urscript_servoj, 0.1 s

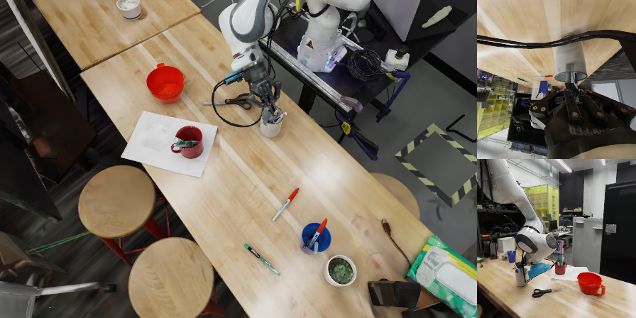R joints 18 -6 -20 -154 73 126 -141, 402 151 121, 13 80 -58, -99 16 1, 10. Camera 886 531 962, -30 -34 -89, -75 66 0
servoj([0.3189, -0.1074, -0.3513, -2.6884, 1.2666, 2.1917, -2.4669])
rq_move(227)

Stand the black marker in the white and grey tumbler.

servoj([0.3226, -0.0723, -0.3512, -2.6582, 1.2715, 2.1808, -2.4744])
rq_move(174)
